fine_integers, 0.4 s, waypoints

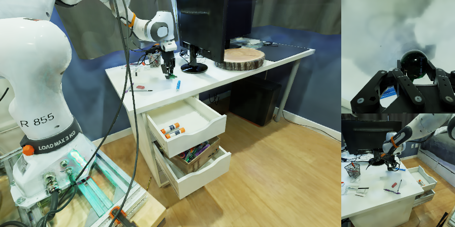R 677 203 38, 2 2 -100, 97 26 2, 50. Camera -33 -487 432, 58 59 -57, 66 -74 -9
67719,20274,3810,19139,24889,363,4988

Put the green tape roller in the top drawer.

66657,19697,4664,19183,24959,37,898
